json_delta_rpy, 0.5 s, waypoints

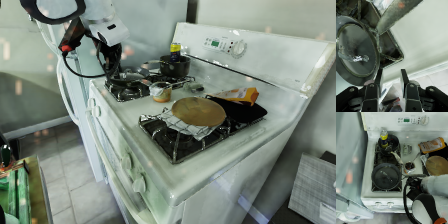R 444 197 141, 30 35 -89, -55 -70 -46, 30. Camera 231 -365 341, 53 66 -53, 79 -61 4

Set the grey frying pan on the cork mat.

{"arm": {"position": {"x": 21.2, "y": 44.9, "z": -16.7}, "rotation": {"roll": -0.1, "pitch": 1.3, "yaw": -1.2}}}
